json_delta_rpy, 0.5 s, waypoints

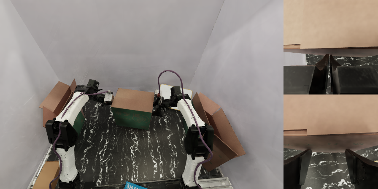R 431 -137 217, 15 89 -43, 99 -15 3, 76. L 458 133 235, 13 -86 -50, -91 10 -40, 0. Camera -78 -56 867, 71 0 -71, 2 -100 1

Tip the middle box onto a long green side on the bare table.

{"right": {"position": {"x": 29.1, "y": 16.1, "z": 24.7}, "rotation": {"roll": -3.0, "pitch": -24.7, "yaw": 5.2}, "grip": 0.87}, "left": {"position": {"x": 13.9, "y": -8.5, "z": 7.4}, "rotation": {"roll": -2.9, "pitch": -13.6, "yaw": 1.9}}}
